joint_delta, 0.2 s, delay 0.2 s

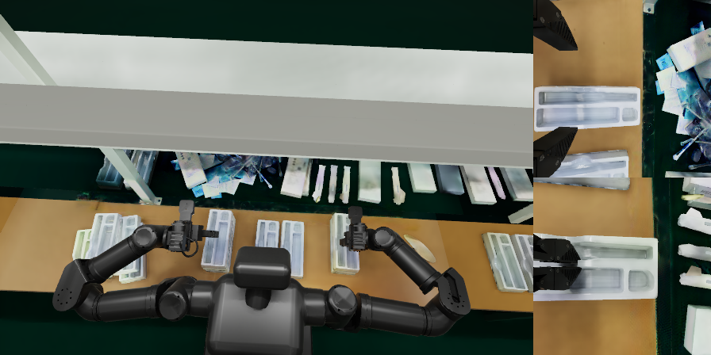R joints 100 -81 -89 -131 -138 45 -55, 296 -367 80, 18 -1 -98, -4 -100 0, 5. L joints 57 79 72 -153 171 36 88, 265 251 215, 29 -1 -96, -1 -100 1, 108. Camera -95 -16 1345, 49 1 -87, 5 -100 1

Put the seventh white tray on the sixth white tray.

R510491511509517491518495 L500500500500500500500499
